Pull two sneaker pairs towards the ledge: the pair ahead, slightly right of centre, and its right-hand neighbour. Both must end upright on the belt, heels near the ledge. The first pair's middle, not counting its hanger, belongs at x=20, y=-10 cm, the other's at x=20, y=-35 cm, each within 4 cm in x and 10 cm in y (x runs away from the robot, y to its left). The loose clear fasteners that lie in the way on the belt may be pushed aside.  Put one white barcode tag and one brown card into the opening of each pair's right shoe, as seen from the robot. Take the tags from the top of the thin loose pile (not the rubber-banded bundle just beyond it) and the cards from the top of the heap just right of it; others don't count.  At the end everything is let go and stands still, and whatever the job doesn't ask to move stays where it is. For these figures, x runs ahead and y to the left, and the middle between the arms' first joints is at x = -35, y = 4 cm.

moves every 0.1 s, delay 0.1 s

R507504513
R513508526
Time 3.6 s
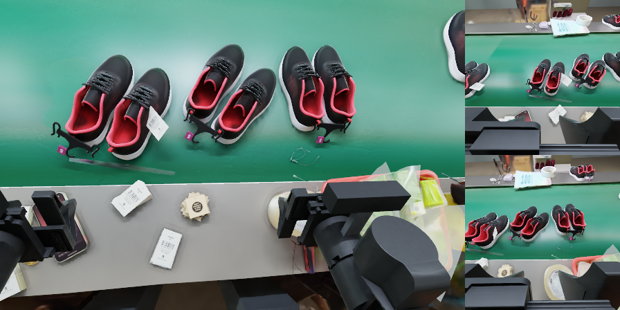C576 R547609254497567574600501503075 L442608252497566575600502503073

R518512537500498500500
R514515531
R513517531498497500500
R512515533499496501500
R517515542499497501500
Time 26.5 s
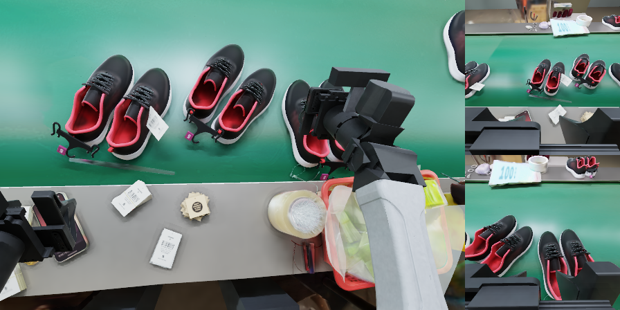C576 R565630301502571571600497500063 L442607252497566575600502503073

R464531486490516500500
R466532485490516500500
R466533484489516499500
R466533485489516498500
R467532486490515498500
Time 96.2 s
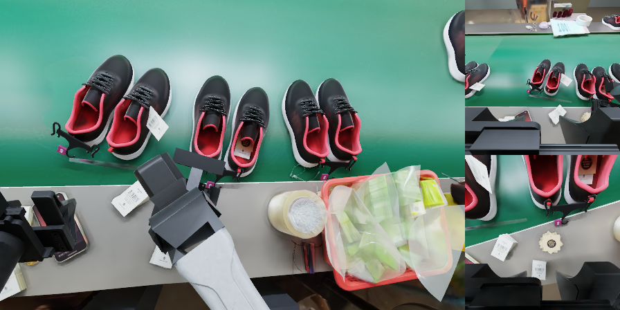C576 R491643241497600509597505474062 L442607252497566575600502503073

R482512478494503506500
R482511481495502506500
R482508486498502506500
R483506490499502506500
R485506491500502506500
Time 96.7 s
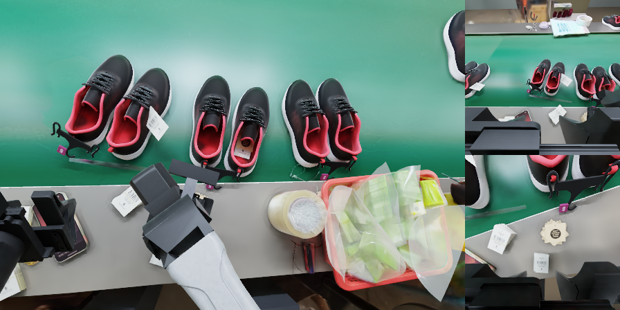C576 R487646234494600501596506472062 L442607252497566575600502503073

R486504491500502506500
R486504491500502506500
R486502491500502505500
R488500494501502505500
R490499495502502504500
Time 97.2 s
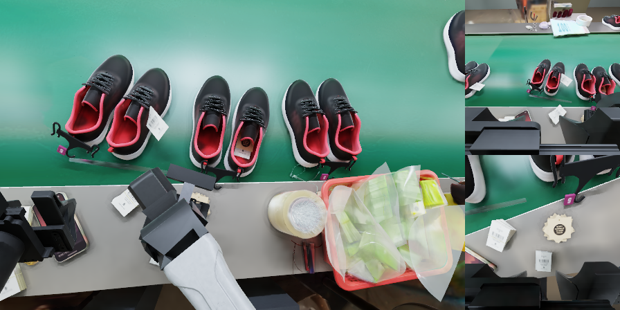C576 R485648232491600498595508471062 L442607252497566575600502503073

R492499496502501504500
R493499497502501503500
R493498497502501503500
R493498497502501503500
R494497498502501503500
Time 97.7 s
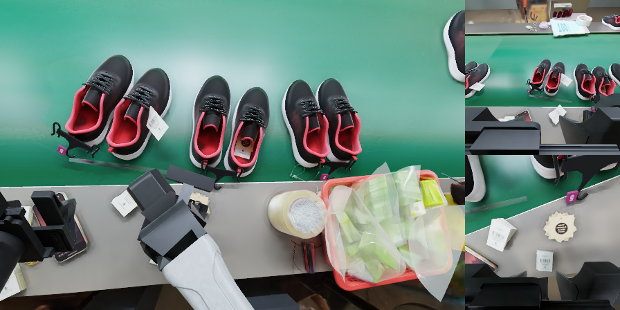C576 R484648232490599498595509471062 L442607252497566575600502503073

R495496499502501502500
R497496501
R499498501
hold
R502501499
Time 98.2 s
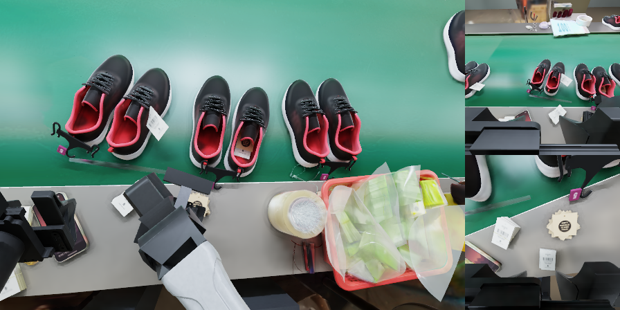C576 R482648231487599500595512470062 L442607252497566575600502503073

R502501499
R502501499
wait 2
R503512498497498497500
R504522497494497495500
R504523496494497495500
R505530495492496494500
R505531495492496493500
R505531495492496493500
R504529495493496494500
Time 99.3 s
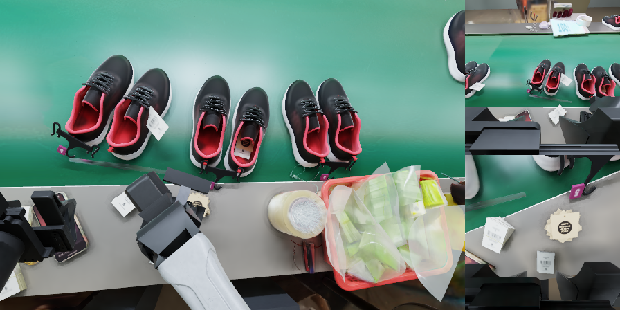C576 R483652230490599496595508470062 L442607252497566575600502503073

R504524496494496495500
R504522496494496495500
R504521496494497495500
R503520496495497496500
R503517497496497496500
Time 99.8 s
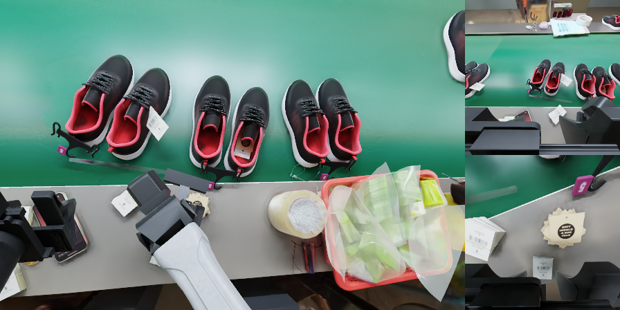C576 R484657229494599491596503471062 L442607252497566575600502503073

R503515497496497497500
R503515497496497497500
R503516497496497496500
R503516497496497496500
R503516497496497497500
R503515497496497497500
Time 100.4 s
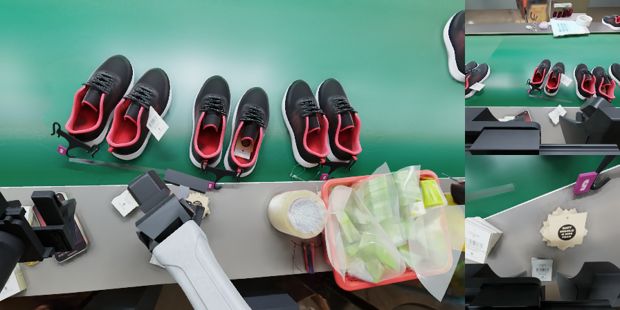C576 R484659229495599490596502472062 L442607252497566575600502503073

R503514498496497497500
R502514498496498497500
R502514498496498497500
R502513498497498497500
R502510499497498498500
R500504500
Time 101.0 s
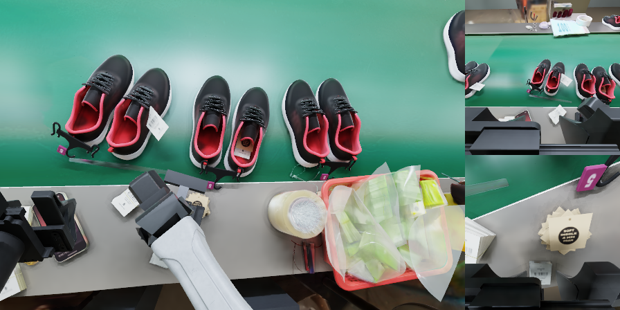C576 R485662228498599487596498473062 L442607252497566575600502503073

hold
R498497502
R499497501
hold
hold
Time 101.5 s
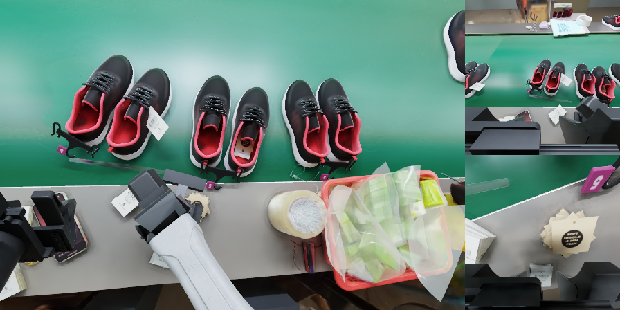C576 R485663229498599487597499474062 L442607252497566575600502503073

R500500499500500500486
R500500499500500500486
R500500499500500500492
hold
R500500499500500500493
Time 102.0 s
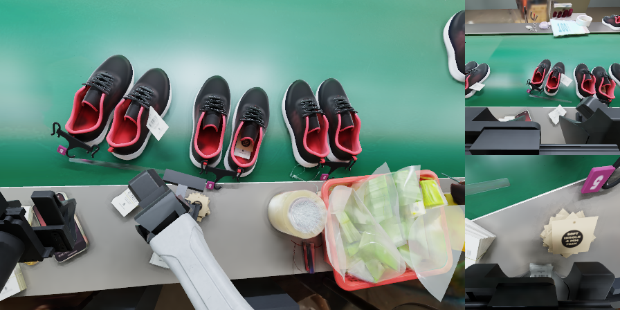C576 R485663229498599487597499474045 L442607252497566575600502503073

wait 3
R501500499500500499507
hold
R498483503504500503500
R495465507509500507500
R495455508512500509500
R494447509514500511500
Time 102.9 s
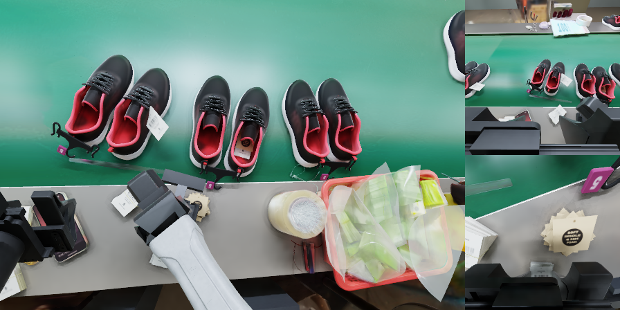C576 R484660229496599489597501474043 L442607252497566575600502503073

R499449508513500509500
R504457506511500506500
R518464511511499498500
R530465516513498492500
R540467523515497488500
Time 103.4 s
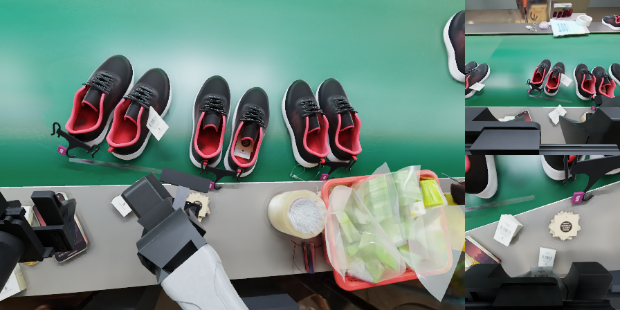C576 R483645231488599502596512476043 L442607252497566575600502503073

R546467527516497486500
R545471526514498487500
R547476528513498489500
R547478528512497491500
R547479529512497493500
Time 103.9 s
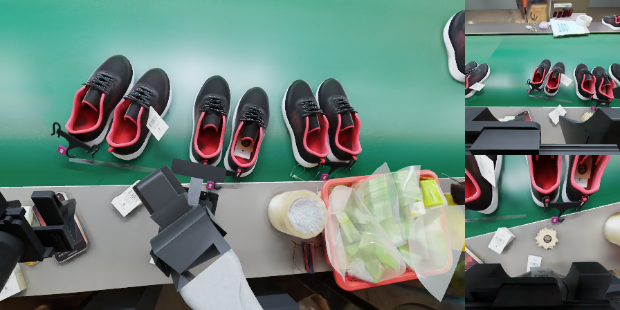C576 R494639238499599513598503481043 L442607252497566575600502503073

R547481531511496495500
R546483532511494496500
R545486533511493497500
R532488527510495498500
R531488528511494499500
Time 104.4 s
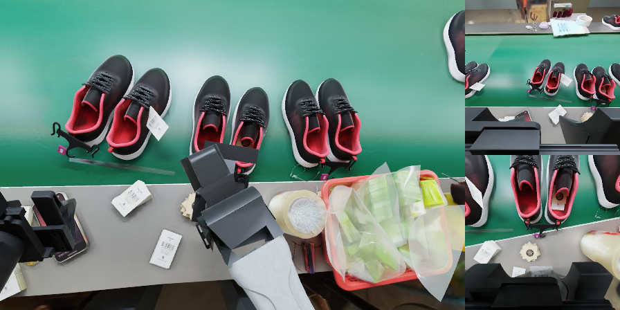C576 R510636247504598519599498486043 L442607252497566575600502503073

R533488530511494500500
R538487534512493500500
R532488528511496501500
R530487528511495501500
R529487529511493501500
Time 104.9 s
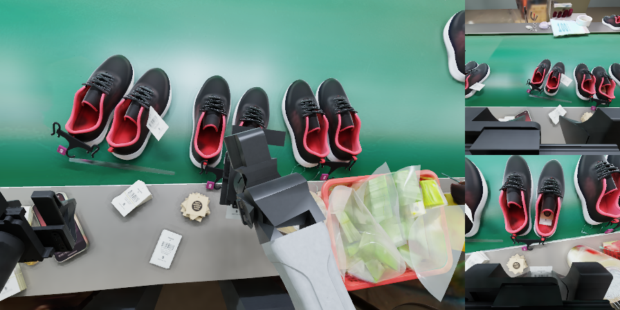C576 R524636257505596526599497490043 L442607252497566575600502503073

R534487532511492501500
R528487528510494501500
R529487531510495501500
R529487534511493502500
R533488539512493502500
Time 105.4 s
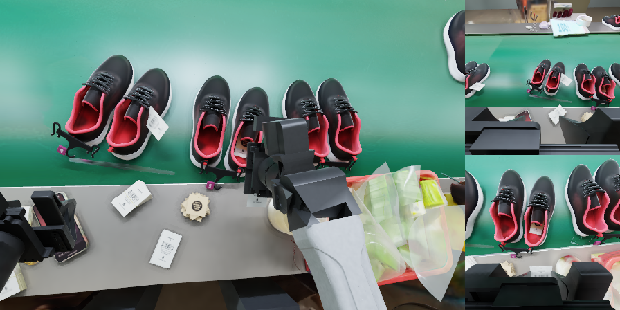C576 R535635263503595531600498497043 L442607252497566575600502503073

R528493533509495501500
R530496532508495500500
R530497532509494500500
R535496535510493501500
R530495530509495501500
